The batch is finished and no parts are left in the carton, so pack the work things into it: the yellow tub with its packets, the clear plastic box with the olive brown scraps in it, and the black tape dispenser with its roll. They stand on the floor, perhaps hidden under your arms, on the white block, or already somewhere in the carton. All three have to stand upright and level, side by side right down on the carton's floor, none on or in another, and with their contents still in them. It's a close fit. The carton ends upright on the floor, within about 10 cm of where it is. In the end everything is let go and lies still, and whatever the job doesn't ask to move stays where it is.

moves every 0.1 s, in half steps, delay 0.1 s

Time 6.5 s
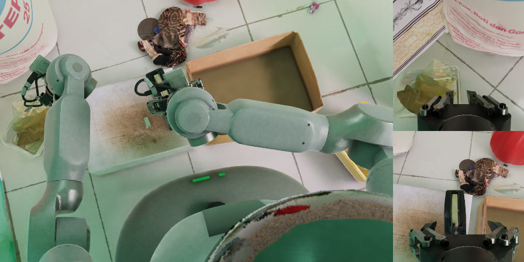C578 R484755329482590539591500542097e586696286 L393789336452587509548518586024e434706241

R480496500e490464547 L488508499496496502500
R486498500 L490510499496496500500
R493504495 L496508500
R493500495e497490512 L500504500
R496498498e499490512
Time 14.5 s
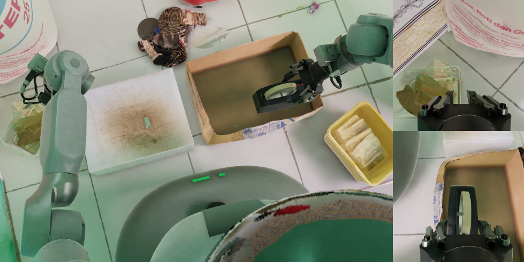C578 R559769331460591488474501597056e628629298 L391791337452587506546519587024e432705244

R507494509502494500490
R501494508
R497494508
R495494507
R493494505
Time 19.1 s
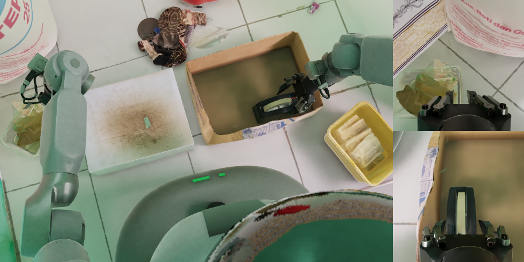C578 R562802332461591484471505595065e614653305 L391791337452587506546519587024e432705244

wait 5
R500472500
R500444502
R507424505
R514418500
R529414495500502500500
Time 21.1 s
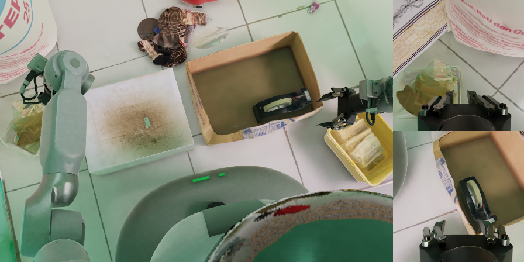C578 R583777318457590505510499600065e646633274 L391791337452587506546519587024e432705244

R538504450502528502500
R536508452500522502500e523500440
R536506452500522500500e521498440
R537502456504530502500
R531502457502524502500
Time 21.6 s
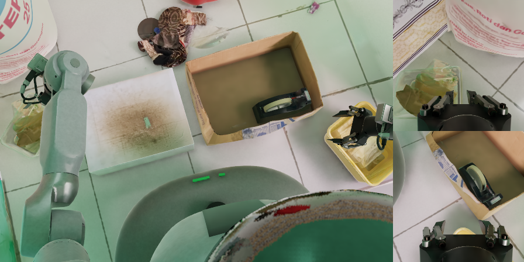C578 R591778308458589517531497595065e652632260 L391791337452587506546519587024e432705244

R534504452500522500500
R538504450502528502500
R534508450500522502500
R536506452500522500500
R538504450502530502500
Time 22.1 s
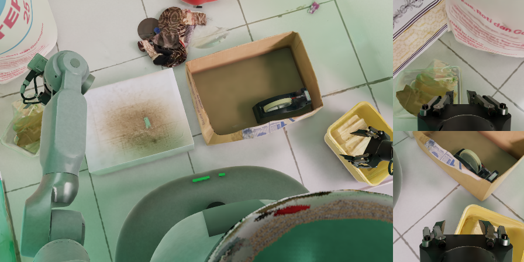C578 R600779298462588527551495586065e654629250 L391791337452587506546519587024e432705244

R532506449500522502500
R532506453500520500500
R531504461502522500500
R532508449500522500500
R518504468500512500500
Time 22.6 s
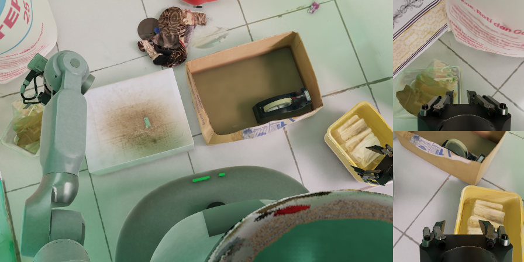C578 R609780289468587537568493573065e655627245 L391791337452587506546519587024e432705244

R513504473498508502500
R514502480500512502500
R519504474500512500500
R513504477500508500500
R510504481500506500500
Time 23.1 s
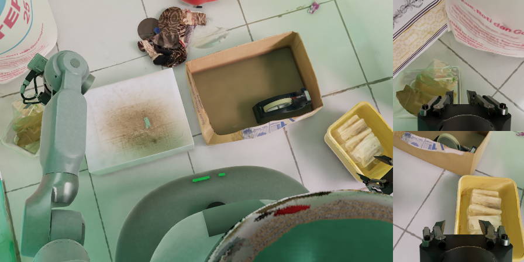C578 R613780283472587541575493566065e655626244 L391791337452587506546519587024e432705244

R510504483500506500500
R510504483498506500500
R510504483498506500500
R508502487
R503502488
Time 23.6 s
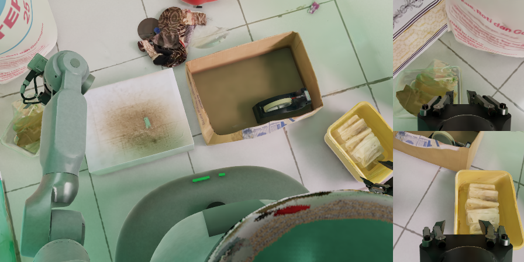C578 R616781280474587543579493561065e655626244 L391791337452587506546519587024e432705244

R500502496
hold
R500502496
hold
hold
hold
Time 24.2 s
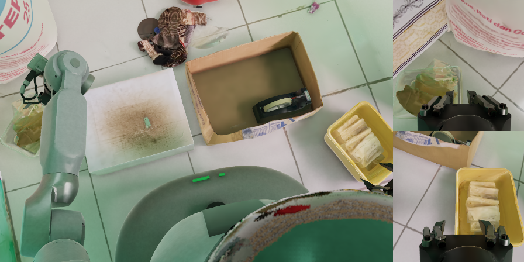C578 R616781280474587543579493561065e655626244 L391791337452587506546519587024e432705244

hold
L486526502
L475548503
L470554496
L480532496
L484524496
L486526502
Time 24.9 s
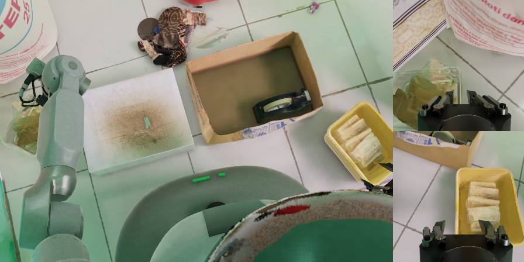C578 R616781279474587543579493561065e655626244 L386800337452588506546519587024e431703248

L484528498e488490515
L490518497e489492509
L486512496
L488512501
L488512499
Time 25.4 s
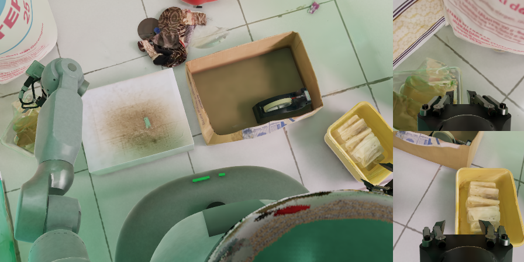C578 R616781279474587543579493561065e655626244 L384805338452588506546519587024e430701251

L492512499
L494514499
L494514501
L494508499
hold
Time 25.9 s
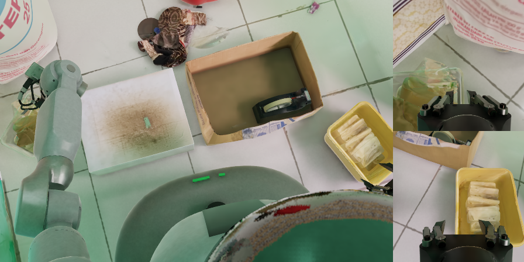C578 R616781279474587543579493561065e655626244 L382808337452588506546519587024e430700253

hold
hold
hold
L500500502500500500476
L500500502500500500476
L500500500500500500486
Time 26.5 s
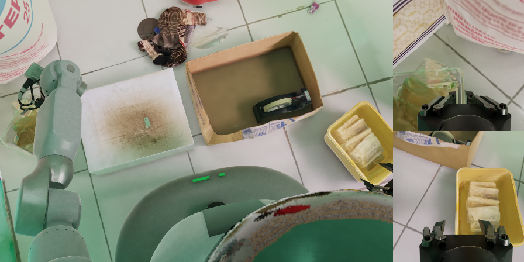C578 R616781279474587543579493561065e655626244 L382808337452588506546519587008e430700253

hold
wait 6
L502472500500502500499
L502442500500504500499
L503410508504514500499
L510392515506522501499
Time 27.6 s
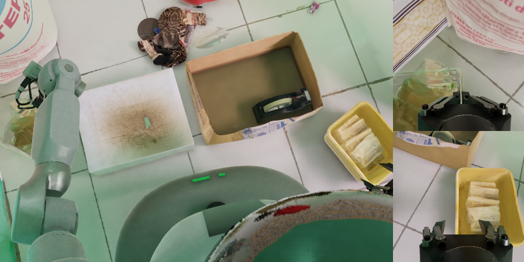C578 R616781279474587543579493561065e655626244 L383802336452588506548520585002e428701248

L514386514504524500499
L516382516504524500499
L526388515506528501499e439474457
L539398513506530501499e432466460
L555434509502532502499
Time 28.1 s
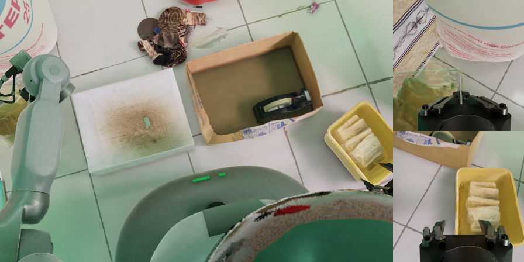C578 R616781279474587543579493561065e655626244 L388775338455588518566518573002e417700235

L573468509502530500499
L568488504502526498499
L564492506502524500499e462472494
L564494504502524502499e457466503
L570498504502526500499
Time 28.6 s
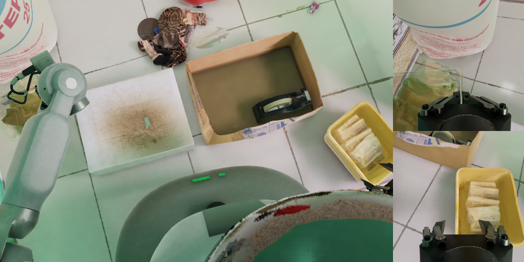C578 R616781279474587543579493561065e655626244 L404769339461587529581518556002e409695230

L574498505502526500499
L570498504500524500499
L572500502500524500499e476476517
L574498505502524500499e471470523
L570496504502526502499
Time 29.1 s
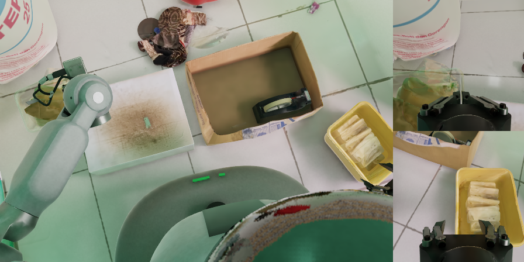C578 R616781279474587543579493561065e655626244 L423770339469587538591517537002e405692231

L572498504502526500499
L572500504502526500499
L574498503502526500499e487480529
L574498503500524500499e484474536
L568496502500524500499
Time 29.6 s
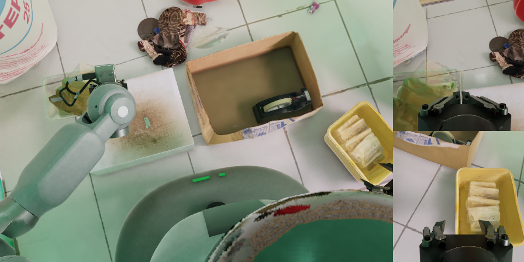C578 R616781279474587543579493561065e655626244 L441770339478586545597517516002e403689235

L573500498502524500499
L573500498502524500499
L575500497500528498499e492478535
L571498498502528500499e487470543
L557498497502524502499
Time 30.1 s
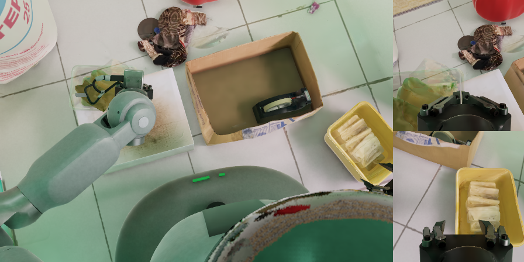C578 R616781279474587543579493561065e655626244 L460770339489586550599516494002e403686242

L563502491502528500499
L569498494502534500499
L549500494500524500499e491472539
L549498496502522500499e493466545
L557500493502530502499
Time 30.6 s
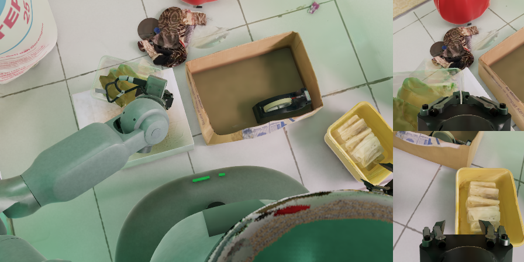C578 R616781279474587543579493561065e655626244 L475770337501586552594516471002e402682249

L547502491500524500499
L549500492502524500499
L557500491504530500499e503470547
L550500490500524500499e502464553
L547498493502524502499
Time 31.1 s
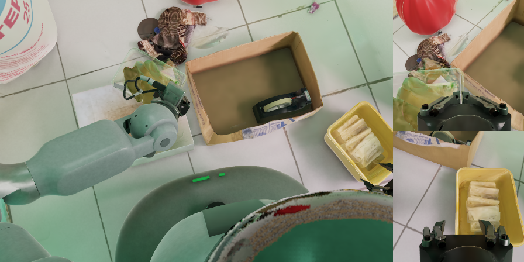C578 R616781279474587543579493561065e655626244 L489771334514585551585517450002e402677257

L562500489502530500499
L548504488500524500499e511474542
L541502493502522502499e512466550
L553502492502530502499
L547502491502524500499
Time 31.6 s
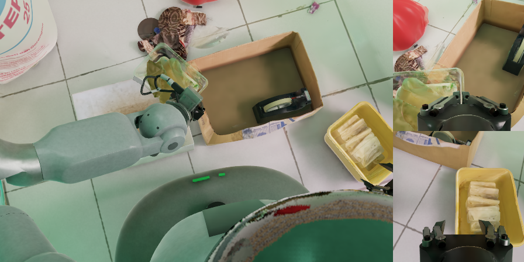C578 R616781279474587543579493561065e655626244 L503771331526584547571517431002e405671268

L541502495502522502499
L556504488502530502499e530468554
L547500493502524500499e528464554
L537502496502522502499
L541506493502524502499
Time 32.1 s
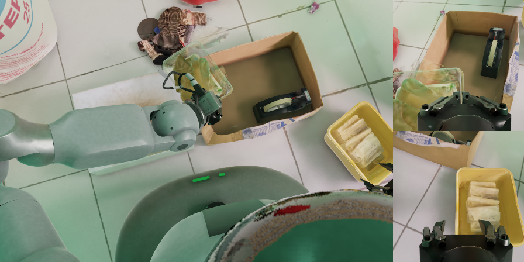C578 R616781279474587543579493561065e655626244 L516772327536584541553518417002e411666278

L547500495502522500499
L520502500502512500499e522474533
L516500504502510500499e522470533
L518502502502512502499
L522500501502512500499
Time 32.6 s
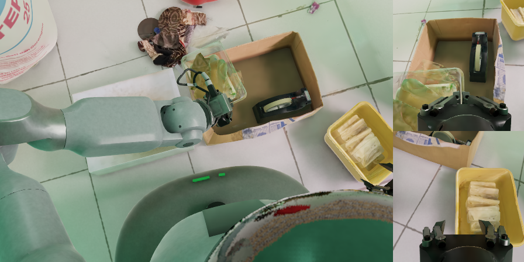C578 R616781279474587543579493561065e655626244 L525772325542584536540518410002e417661286

L516500502502508500499
L510500503502506502499e520478522
L512500501502508502499e523474525
L511500505502508500499
L510502503500506500499
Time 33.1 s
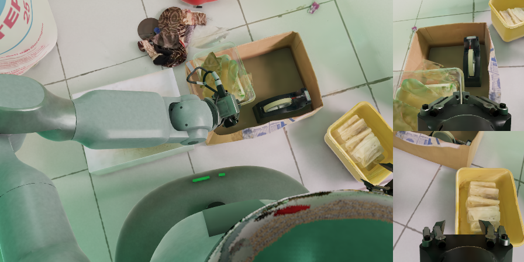C578 R616781279474587543579493561065e655626244 L530772324545583533532519407002e422658290

L507500505
L504498504
L499500506e507488509
L497500506e505488509
L497498508
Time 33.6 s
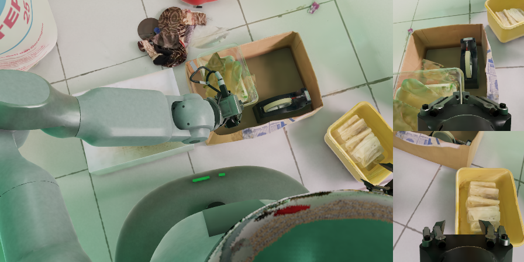C578 R616781279474587543579493561065e655626244 L531773323546583531530518407002e424657291

L495498507
L497498506
L497498506
L498500504
hold
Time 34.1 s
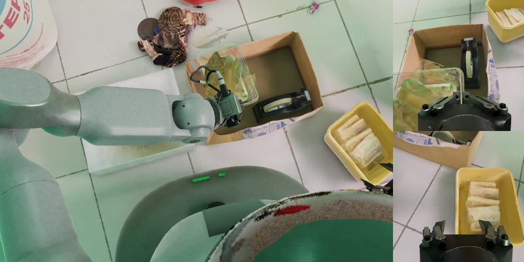C578 R616781279474587543579493561065e655626244 L531772324545583532530519407002e424656292

hold
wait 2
L498530500500502502499
L496560498500502504499
L497572492497502506499
L499572494497502506499
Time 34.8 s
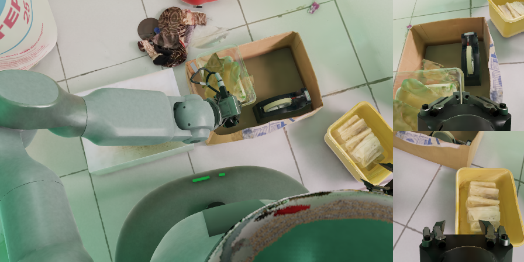C578 R616781279474587543579493561065e655626244 L530779324544584531530519406002e427660292

L502572500499500506499
L500570500497500506499
L496564498497502506499e522546482
L492556501e514544480
L494550497498498504499
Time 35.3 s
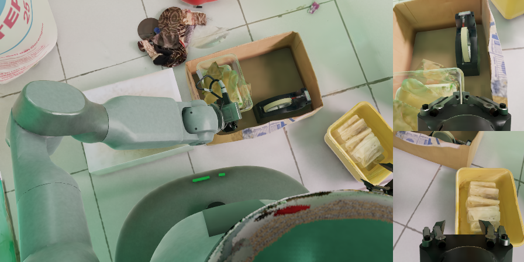C578 R616781279474587543579493561065e655626244 L530796324540587530528519406002e434669290

L498534500
L494522497
L487518494
L485516492e488516482
L487514492e486518482
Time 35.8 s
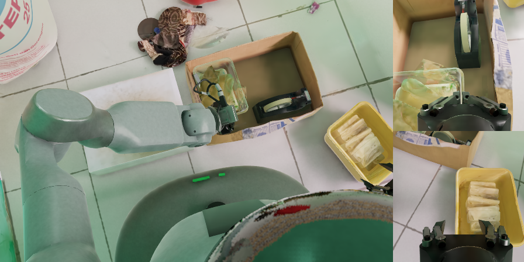C578 R616781279474587543579493561065e655626244 L527803324539587530528519406002e436673288

L495510493
L498508498
L498512496
L498514496
L499512494
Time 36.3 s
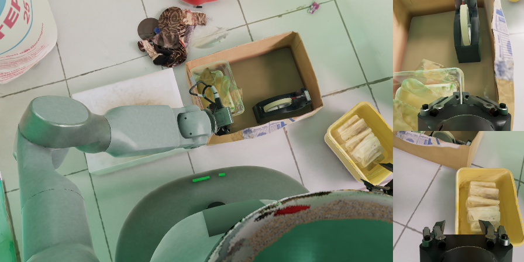C578 R616781279474587543579493561065e655626244 L525806324538587530529519406002e434676286

L503506494e497512490
L505502495e497510492
L504502496
hold
L502500496
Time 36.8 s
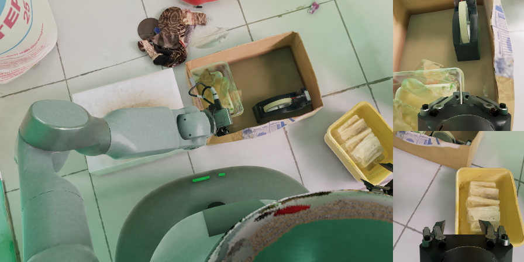C578 R616781279474587543579493561065e655626244 L525807323538587530528519406002e434677284

L505500495
L504500496
L502500496
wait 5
L500500500500500500515
L500500500500500500515
L500500500500500500512
hold
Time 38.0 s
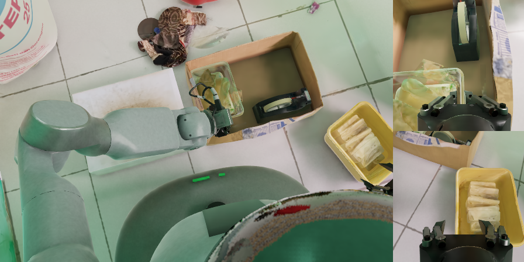C578 R616781279474587543579493561065e655626244 L525807323539587529528519406013e433677284

hold
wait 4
L491478495
L483456488
L480436486
L482428484
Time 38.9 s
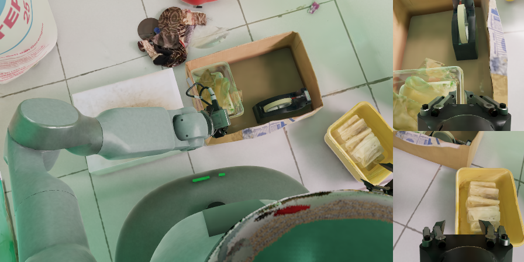C578 R616781279474587543579493561065e655626244 L522802321538588529528519406015e429674284

L482418482
L480414482
L474414479
L468416478
L458422479
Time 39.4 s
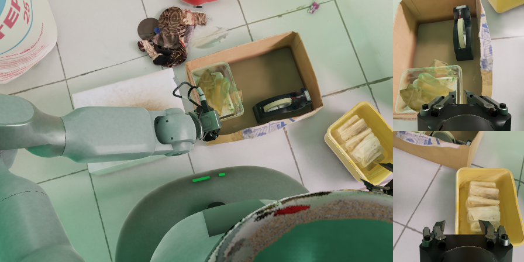C578 R616781279474587543579493561065e655626244 L515783316538588529528519406015e415662283

L454426478
L471456487e470456495
L495484495e495478505
L502496500
L500498504
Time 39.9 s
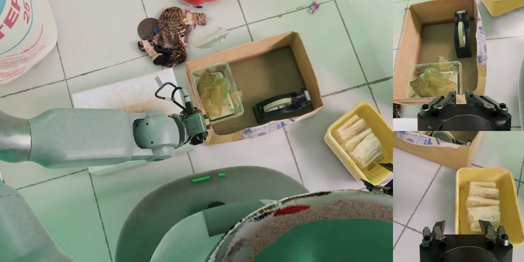C578 R616781279474587543579493561065e655626244 L508772312539588529528518406015e406653280

L501496506
L499498506
L500498504
hold
hold
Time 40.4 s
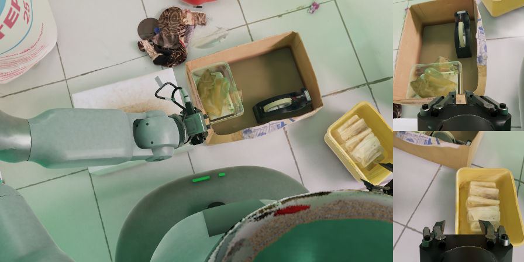C578 R616781279474587543579493561065e655627246 L508772312539588529528519406015e406653280

hold
R486522512500502500465
R475542521500502500465
R464546518500498502475
R477528507500498502493
R485524504
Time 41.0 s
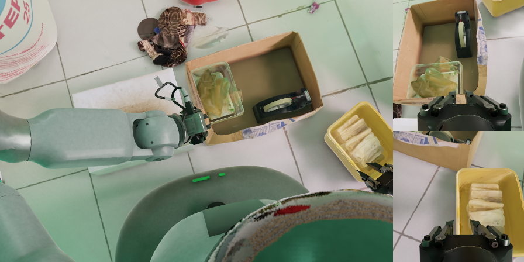C578 R612787283475586544580493560030e653634257 L508771312539588529528519406015e406653280

R493528507
R491528509
R493516507
R495512505
R497512506
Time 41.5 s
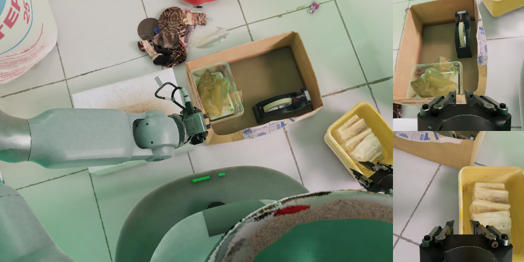C578 R610792285474586543580494560030e650639264 L508771312539587529528519406015e406653280

R495514507
R497514508
R497514506e498512504
R497514506e498512500
R497508506
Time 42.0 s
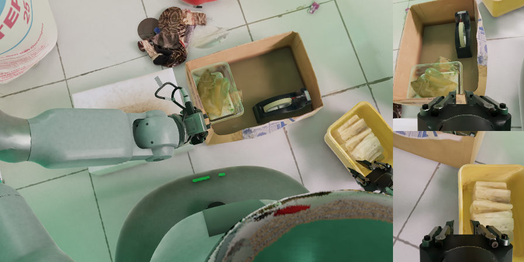C578 R610796286474586543580494560030e648643266 L508771312539587529528519406015e406653280

R498502504
hold
hold
hold
R500500498500500500470
R500500500500500500470
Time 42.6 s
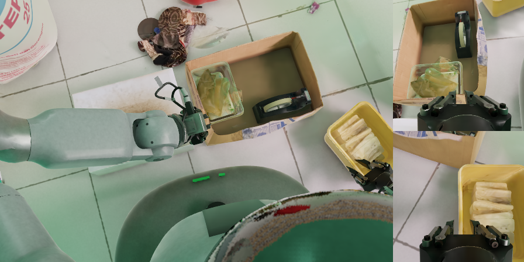C578 R610796287474586544580493560025e648643266 L508771312539587529528519406015e406653280

R500500500500500500481
hold
hold
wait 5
R500472500500498500497
R500444500
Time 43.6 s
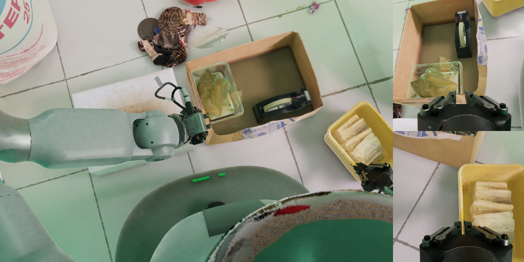C578 R609796287474586543579493561004e649642264 L508771312539587529528519406015e406653280

R502414500500494500497
R508396503500488500497
R513386508504490500497
R517384512506492501497
R501396526504486500497
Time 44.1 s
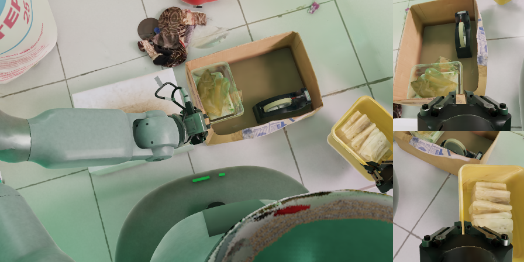C578 R609775284469587537571495570003e656624238 L508771312539587529528519406015e406653280

R489406543506480501497e488450428
R469440561506476501497e496482496
R458476564504472498497
R455492557504474500497
R453498553504476502497
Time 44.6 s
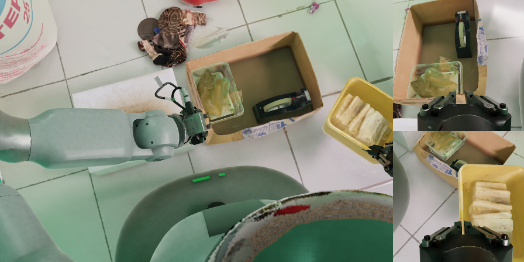C578 R603760293462587531555494583003e655617227 L508771312539587529528519406015e406653280

R453500557502474500497
R453498557502474500497
R451498561504474502497
R449500560504472500497
R453500557504474500497
